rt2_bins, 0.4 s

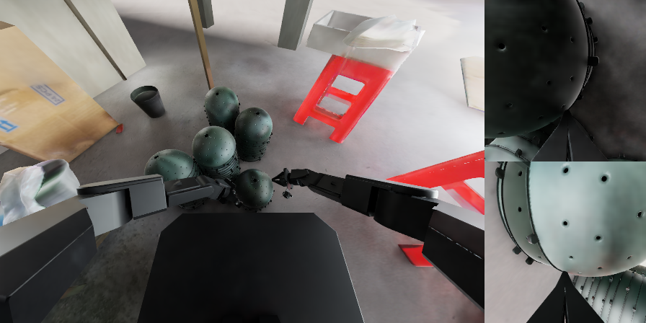R 498 -148 83, 19 75 -64, 28 58 76, 0. L 428 69 89, 21 -39 -90, -72 57 -41, 0. Base. Camera 218 22 771, 50 0 -87, 0 -100 0

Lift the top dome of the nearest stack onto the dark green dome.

0 128 132 112 132 129 130 255 132 120 115 122 126 129 255 128 128 128
